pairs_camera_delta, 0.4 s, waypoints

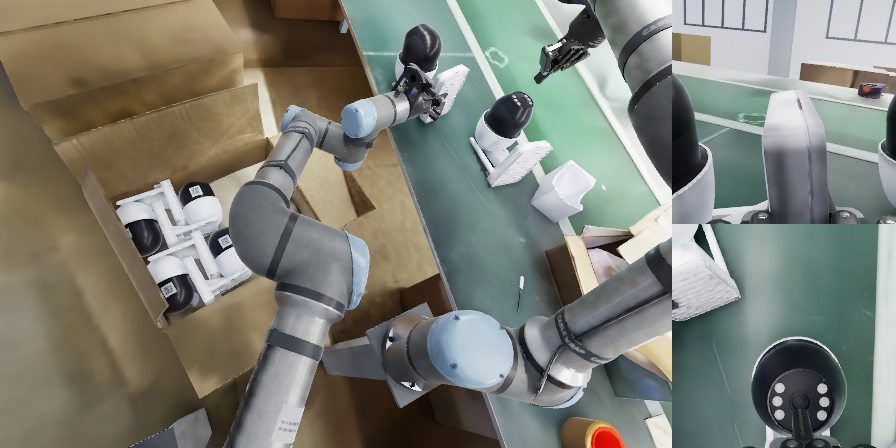R 480 -345 812, -24 37 90, 93 -16 32, 0. L 276 -348 922, 76 -39 53, 59 76 -29, 25. Camera 727, 24 -37 -90

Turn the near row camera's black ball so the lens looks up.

R: position x=-138 y=-129 z=+27 rotation rx=+3.0 ry=-4.4 rz=-10.8 | L: position x=-3 y=+0 z=+6 rotation rx=-0.7 ry=-0.4 rz=-0.3 grip=-25
